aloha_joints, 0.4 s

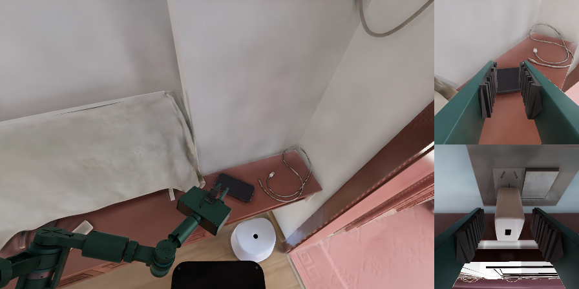R joints -94 -12 2 -106 -66 93 88, 437 -809 415, 99 -14 0, 0 0 100, 49. L joints 60 89 2 -75 39 60 -95, 391 -20 134, 75 -50 -43, -56 -83 -1, 23. Torso joints 41. Base. Camera 63 -3 832, 61 0 -79, -1 -100 -1
[1.055, 1.545, 0.031, -1.303, 0.687, 1.056, -1.656, 0.29, -1.641, -0.205, 0.042, -1.848, -1.155, 1.626, 1.533, 0.62, 0.041, 0.000, 0.000, 0.000]

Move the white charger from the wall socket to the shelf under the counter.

[1.055, 1.545, 0.031, -1.303, 0.687, 1.056, -1.656, 0.27, -1.634, -0.205, 0.058, -1.841, -1.150, 1.603, 1.531, 0.62, 0.041, 0.000, 0.000, 0.000]
